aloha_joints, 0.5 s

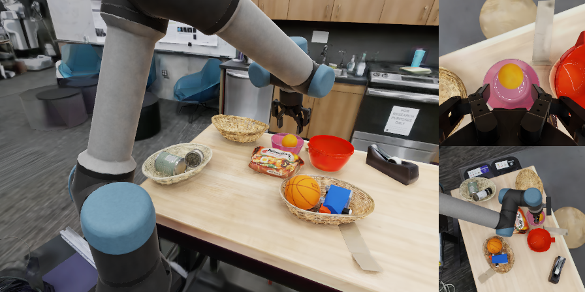R joints -200 -70 99 -131 -88 -10, 646 -84 98, 20 -3 -98, -18 -98 0, 66. Camera -182 -321 467, 74 48 -48, 55 -84 2
[-3.492, -1.224, 1.728, -2.280, -1.534, -0.170, 0.78]

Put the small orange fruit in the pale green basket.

[-3.498, -1.131, 1.758, -2.400, -1.514, -0.266, 0.78]
